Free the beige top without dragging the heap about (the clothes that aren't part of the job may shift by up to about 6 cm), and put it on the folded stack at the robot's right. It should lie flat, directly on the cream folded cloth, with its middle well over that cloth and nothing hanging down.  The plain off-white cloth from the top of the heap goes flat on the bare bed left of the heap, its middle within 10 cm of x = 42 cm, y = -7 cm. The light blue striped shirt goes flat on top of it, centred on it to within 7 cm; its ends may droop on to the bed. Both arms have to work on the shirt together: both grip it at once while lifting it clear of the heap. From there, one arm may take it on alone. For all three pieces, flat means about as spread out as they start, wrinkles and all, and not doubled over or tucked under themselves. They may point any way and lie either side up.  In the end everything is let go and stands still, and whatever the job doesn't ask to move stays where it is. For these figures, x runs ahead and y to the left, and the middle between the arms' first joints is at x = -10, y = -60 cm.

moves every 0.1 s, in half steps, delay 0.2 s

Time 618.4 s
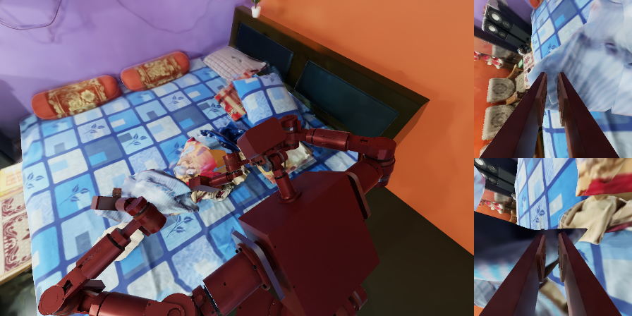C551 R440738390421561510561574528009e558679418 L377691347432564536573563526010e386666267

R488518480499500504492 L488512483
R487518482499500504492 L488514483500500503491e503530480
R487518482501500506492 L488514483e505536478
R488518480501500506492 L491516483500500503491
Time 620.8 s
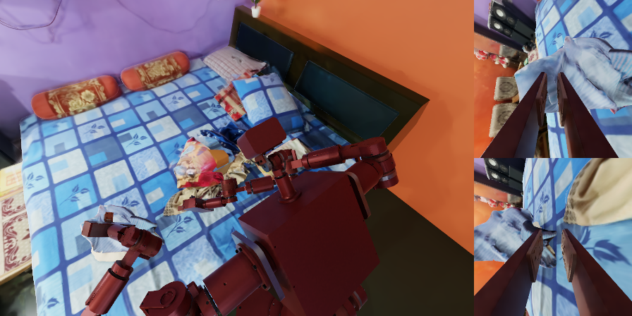C551 R429756373414550508550583526024e558704391 L368705331427559535568570524010e394692248

R500484500500500500511 L500482500
R500488500500500500507 L497484500
R500492503 L497488500e507516511
R500496503 L499492502e508518509
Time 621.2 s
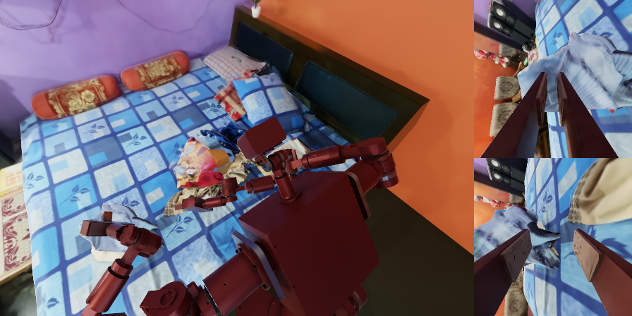C551 R428752373413549508549583525046e558704391 L368703331427559534568570524010e394693250

hold
hold
hold
hold
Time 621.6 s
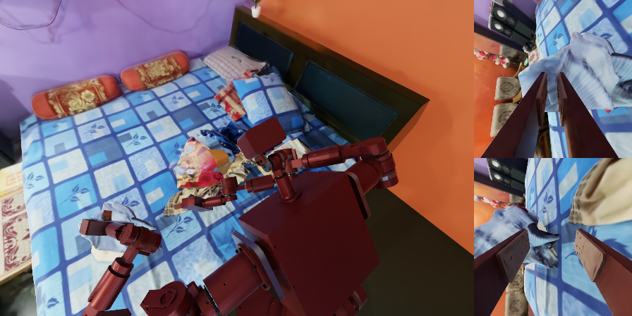C551 R428752373413549508549583525048e558704392 L368701331427559534568570524010e395695251

hold
L496504499e500500497
L484514500495500496492e501502496
L469528501491500493492e502504497
L456542498487500487492e503506493
L444554493487500482492e503506490
